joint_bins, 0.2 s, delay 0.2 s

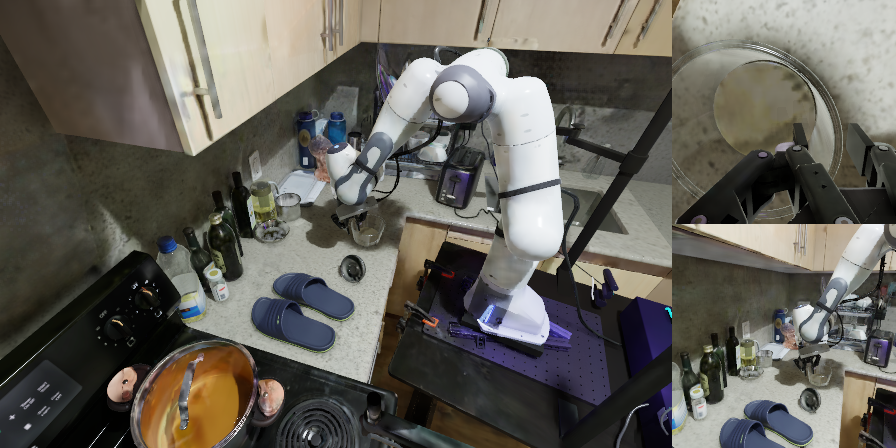R joints 2 24 -13 -129 -8 146 40, 498 -119 59, -13 -14 -98, 69 70 -19, 35. Camera 120 721 816, 37 -69 -62, -88 -47 0

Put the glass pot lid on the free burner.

129 122 128 128 127 122 129 127
